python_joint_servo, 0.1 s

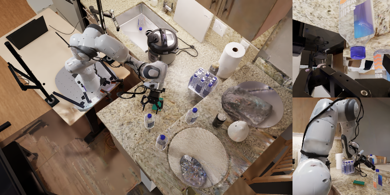R joints -14 13 39 -120 -67 109 127, 50 -590 337, -74 -32 -60, 42 -91 -3, 88. Camera -447 -997 1784, 35 31 -89, 67 -74 0
arm.servo_j([-0.236, 0.226, 0.674, -2.088, -1.164, 1.895, 2.216])
arm.gripper.move(0.088)

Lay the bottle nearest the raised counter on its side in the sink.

arm.servo_j([-0.254, 0.247, 0.649, -2.111, -1.231, 1.959, 2.264])
